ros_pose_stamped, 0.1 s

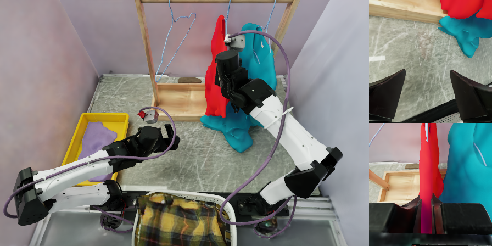R 374 -123 389, 96 -2 -29, -3 -100 -1, 12. L 215 85 171, 78 -36 -51, -13 -89 43, 86. Camera -185 -11 884, 56 4 -83, 3 -100 -2
right_pose: {position: {x: 0.3741, y: -0.1227, z: 0.3887}, orientation: {x: 0.803, y: -0.016, z: 0.596, w: 0.004}}
right_gripper: {position: 0.0123}
left_pose: {position: {x: 0.2145, y: 0.0849, z: 0.1705}, orientation: {x: 0.867, y: 0.038, z: 0.442, w: 0.226}}
left_gripper: {position: 0.0864}

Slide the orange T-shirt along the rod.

right_pose: {position: {x: 0.3702, y: -0.1550, z: 0.3971}, orientation: {x: 0.800, y: -0.019, z: 0.600, w: 0.005}}
right_gripper: {position: 0.0000}
left_pose: {position: {x: 0.2146, y: 0.0849, z: 0.1706}, orientation: {x: 0.867, y: 0.038, z: 0.442, w: 0.226}}
